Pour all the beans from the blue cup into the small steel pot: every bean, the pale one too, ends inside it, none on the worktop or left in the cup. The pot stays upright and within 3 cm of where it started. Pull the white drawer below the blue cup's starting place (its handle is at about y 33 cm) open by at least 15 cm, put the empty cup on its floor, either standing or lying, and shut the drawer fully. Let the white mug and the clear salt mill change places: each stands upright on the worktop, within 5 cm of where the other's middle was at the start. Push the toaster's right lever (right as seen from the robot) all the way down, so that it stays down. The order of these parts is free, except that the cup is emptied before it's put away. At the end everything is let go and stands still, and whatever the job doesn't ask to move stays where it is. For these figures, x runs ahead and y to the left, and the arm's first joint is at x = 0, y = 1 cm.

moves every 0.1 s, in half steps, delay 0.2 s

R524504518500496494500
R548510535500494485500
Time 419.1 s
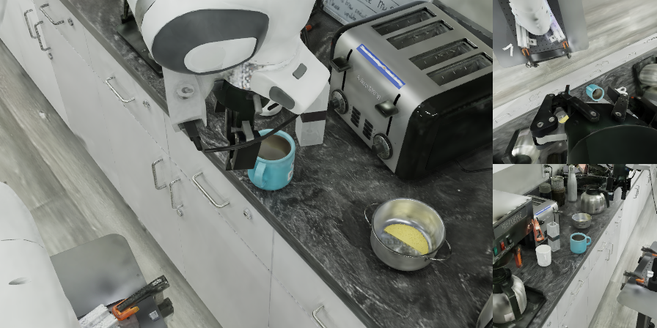C548 R489654401481596520481477595089e398574330

R567514549501492482500
R577516556499488481460
R585516559498486479460
R585514559498486479460
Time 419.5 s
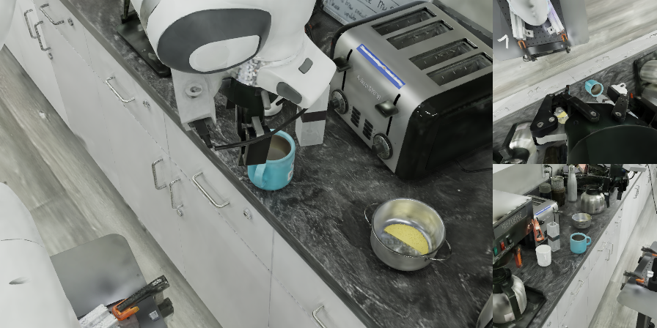C548 R494656405487597521479477595087e401573331

R589516560496486478460
R589516560496486478460
R587514557498488479460
R587516559498486479460
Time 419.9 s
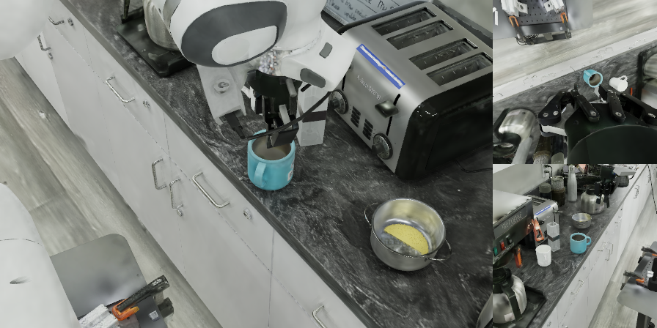C548 R505659414496598521472479594050e408570337

R589518560498486479465
R585518559498486479474
R586520561498486479484
R588522562499486477494
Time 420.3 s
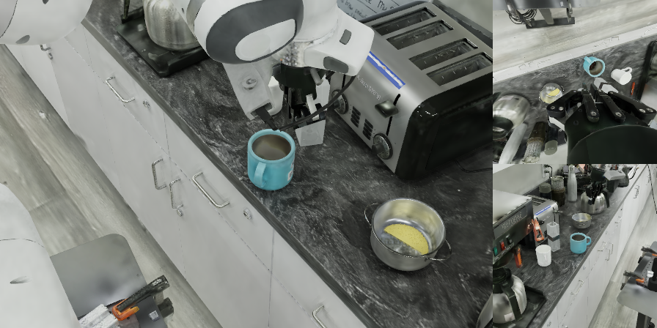C548 R517662421506598521465482592011e417568342

R586522561498486479500
R586524561498486479500
R588524562498486479500
R586524561498488479500
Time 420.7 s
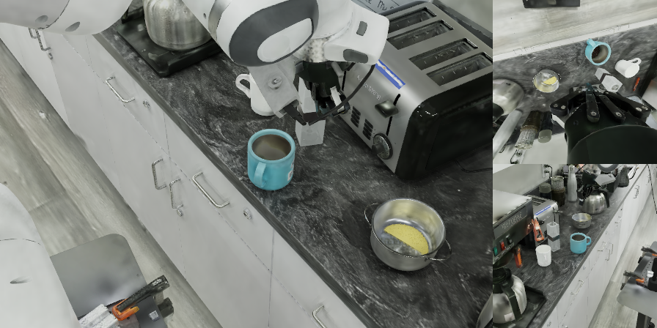C548 R527666429516596522459486590000e426567348

R588526562499488477500
R588528562499488477500
R583526558500490479500
R563518546500494485500
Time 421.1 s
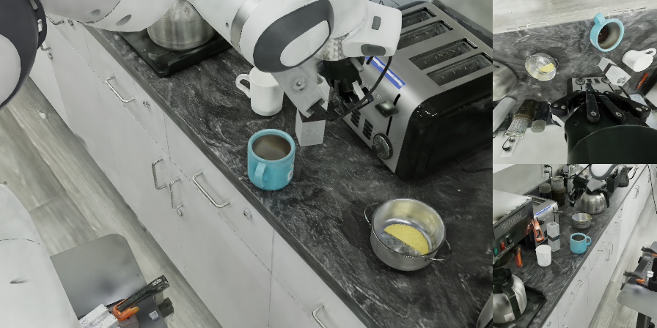C548 R538670437525594522452492587000e435568354

R557514540500496487500
R552510536502496488500
R548506533502498488500
R543506530501498490500
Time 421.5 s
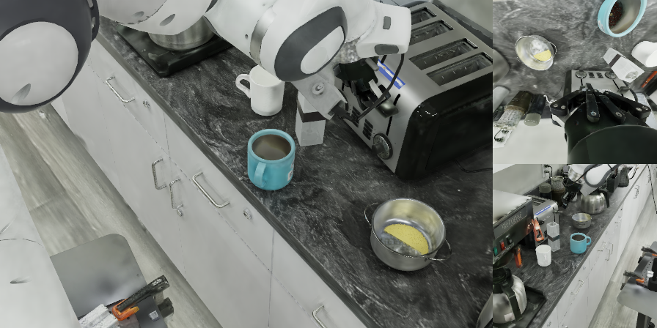C548 R546675443531592523448496585000e444570359

R538506526500498492500
R535504523500500492500
R532502520500500492500
R530500519500500492500
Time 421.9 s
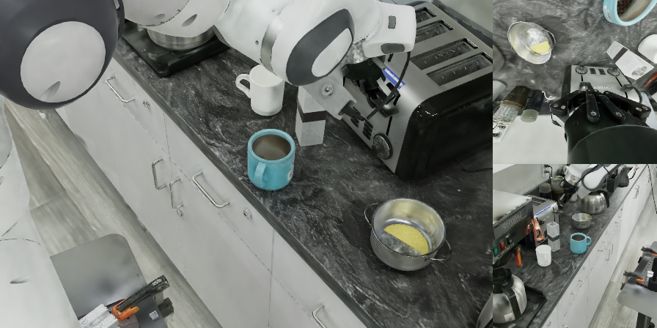C548 R551677446534591524446498584000e448571362

R530500517502500494500
R528500517502500494500
R526498512
R521496508
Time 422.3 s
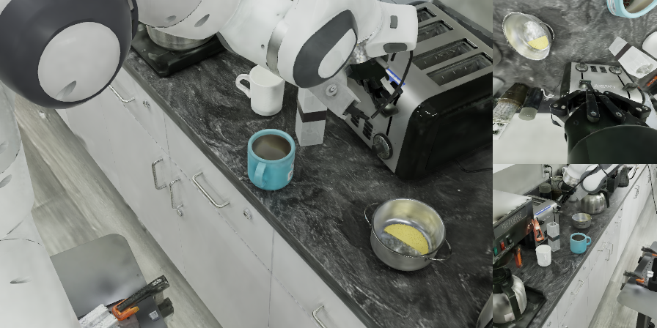C548 R553678448536590525445499584000e450572363

R519494506
R517494505
R515492505
R513494504
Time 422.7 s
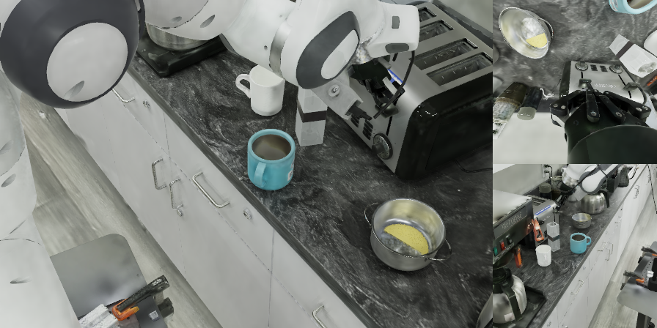C548 R554678449537590525445499583000e451573364

R510498503
R506500502
hold
hold
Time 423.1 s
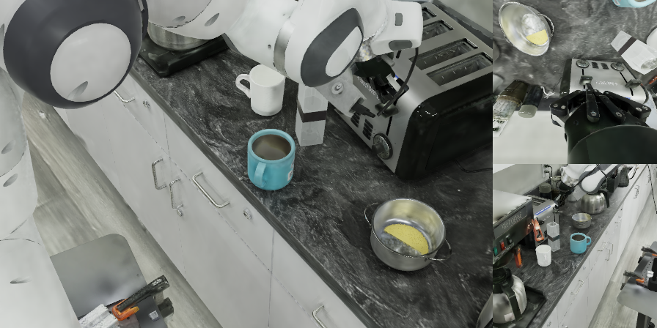C548 R556677450538589525445500584000e452573364

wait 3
R499518498
R499536498
R499554498
R497564497
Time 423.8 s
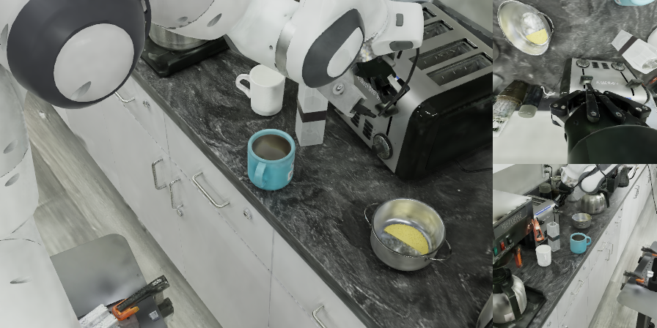C548 R556678450538589525445500584000e453574365

R495566496
R493562496
R491556495
R489552495
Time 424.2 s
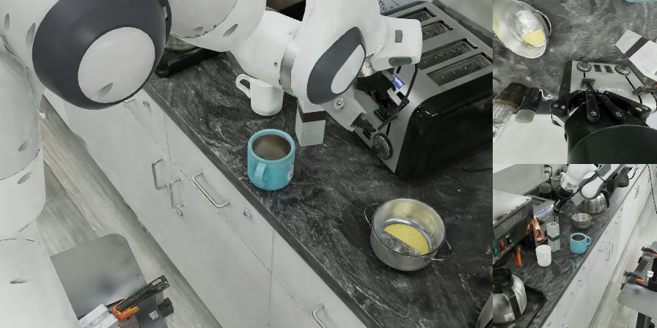C548 R557686450539589525445500584000e457576367

R489536495
R487532494
R487530494
R485538493
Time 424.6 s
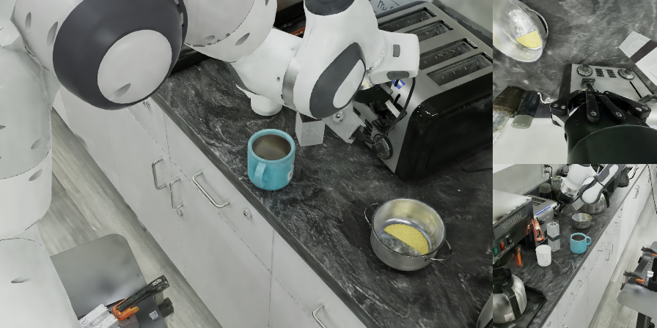C548 R558691450539589526445500584000e459577369

R485542493
R484548491
R484552491
R484552491
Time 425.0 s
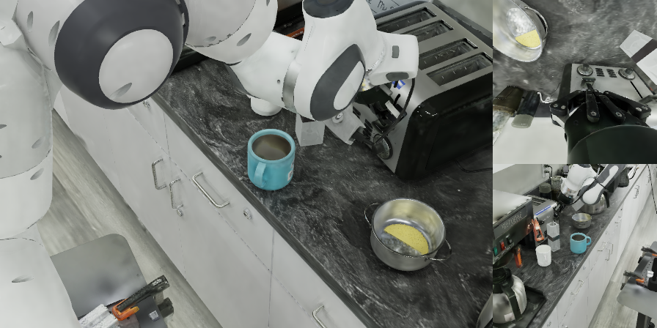C548 R558691451540588526445500584000e460578369

R484548491
R484546491
R484540491
R486536492
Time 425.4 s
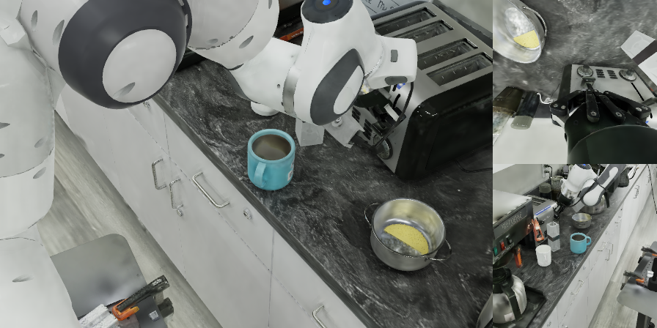C548 R558693451540588526445500584000e460578370

R487526494
R489514495
R489514495
R489514495
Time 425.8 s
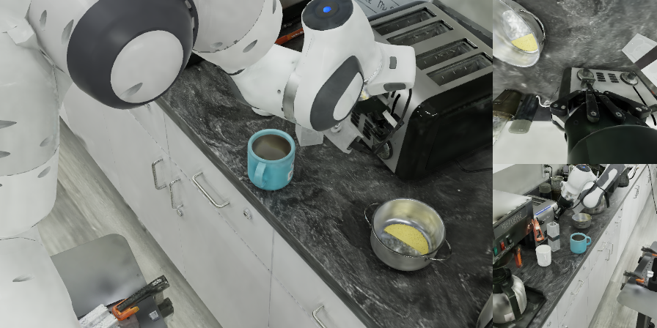C548 R557696450539588526445500584000e461579370

R489514495
R489514495
R489514495
R487514494
R489514495
R489514495
R489514495
R470482489
R451450483
R425424494496502505500
R403398502496504507500
R395394517495506509540
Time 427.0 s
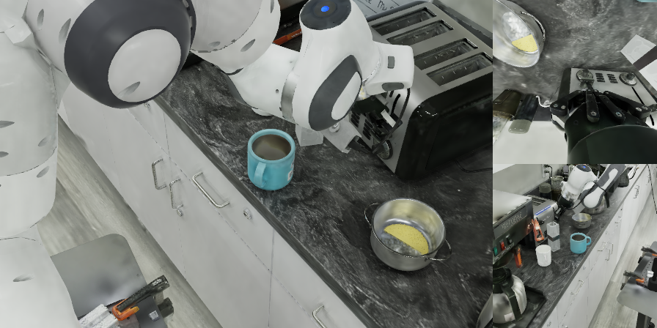C548 R556695450539589526445500584000e460578370

R393404522495508509540
R396418525495508511540
R423444512495508509540
R428456516495508509540
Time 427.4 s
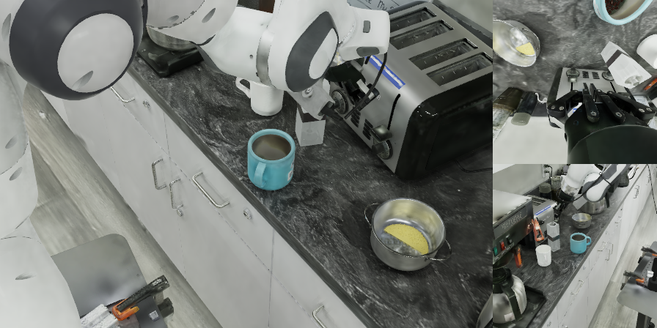C548 R544683455537590523447500585017e450573366

R429460522497508510540
R426458532495508509540
R422462545495508509539
R419466553495508509530
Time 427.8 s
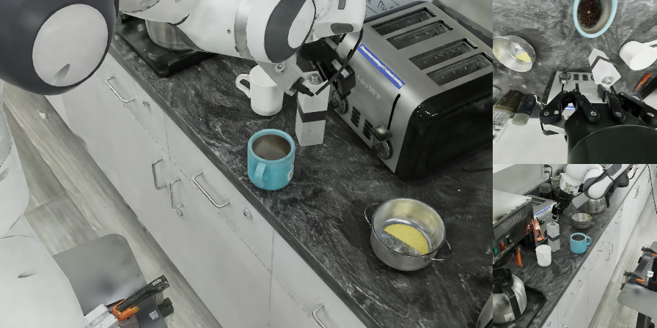C548 R534679460534592520449500586054e445571365

R431474550495508509520
R436490552493508508511
R444504556493508508500
R449514560493506508500
